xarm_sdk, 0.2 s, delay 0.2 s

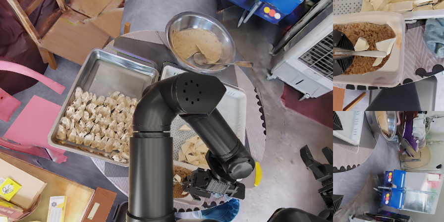R 474 -334 279, 93 26 -28, 27 -96 0, 94. L 195 79 123, 1 8 -100, -100 -9 -2, 7. Camera 67 346 913, 43 -12 -89, 28 -92 26
right.set_servo_cartesian([474.1, -333.7, 278.8, -179.4, -73.9, 14.8])
right.set_gripper_position(850)
left.set_servo_cartesian([194.7, 78.8, 123.2, -179.0, 4.4, -85.0])
left.set_gripper_position(63)

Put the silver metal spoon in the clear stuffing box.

left.set_servo_cartesian([180.8, 72.8, 91.4, -179.6, 4.9, -85.1])
left.set_gripper_position(17)
